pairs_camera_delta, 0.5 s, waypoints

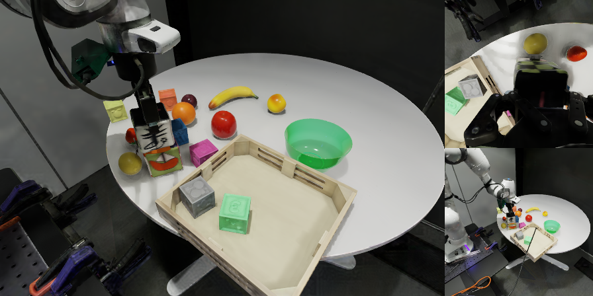R -161 -59 563, 2 75 66, -40 -60 69, 68. Camera 461, -2 -75 -66

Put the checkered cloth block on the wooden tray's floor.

position x=+70 y=-5 z=-38 rotation rx=+0.0 ry=-4.3 rz=-3.9 grip=-40
